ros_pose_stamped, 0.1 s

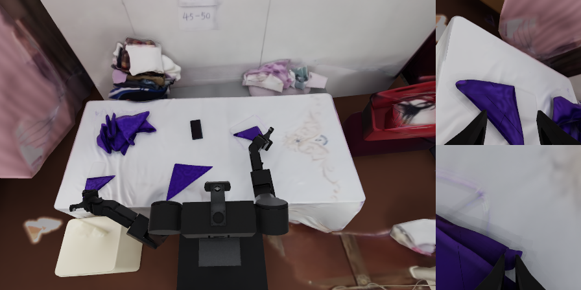R 545 -314 32, 44 -41 -79, -67 -74 1, 10. L 198 722 130, 49 75 -43, 72 -8 69, 49. Camera -160 -12 1343, 47 1 -88, -2 -100 -2
right_pose: {position: {x: 0.5453, y: -0.3141, z: 0.0323}, orientation: {x: 0.885, y: -0.338, z: 0.297, w: 0.121}}
right_gripper: {position: 0.0099}
left_pose: {position: {x: 0.1978, y: 0.7220, z: 0.1298}, orientation: {x: -0.507, y: -0.678, z: -0.531, w: 0.033}}
left_gripper: {position: 0.0493}

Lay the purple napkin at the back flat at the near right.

right_pose: {position: {x: 0.5196, y: -0.3369, z: 0.0597}, orientation: {x: 0.878, y: -0.335, z: 0.321, w: 0.119}}
right_gripper: {position: 0.0000}
left_pose: {position: {x: 0.1977, y: 0.7221, z: 0.1298}, orientation: {x: -0.507, y: -0.678, z: -0.531, w: 0.033}}
left_gripper: {position: 0.0497}
